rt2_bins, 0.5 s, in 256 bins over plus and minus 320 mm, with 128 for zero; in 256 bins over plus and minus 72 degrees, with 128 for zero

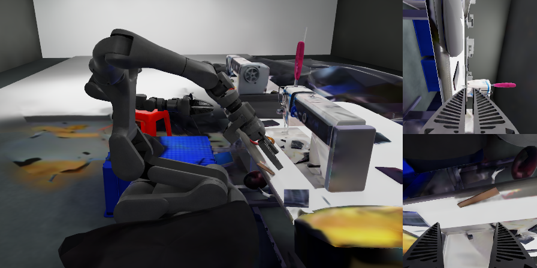R 669 -340 49, 65 1 -76, 0 100 1, 118. L 383 234 72, 99 -12 0, 0 0 100, 15. Camera 518 -1419 529, -11 93 -34, 99 11 0

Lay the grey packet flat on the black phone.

0 138 78 129 128 128 136 1 128 128 128 128 128 128 225
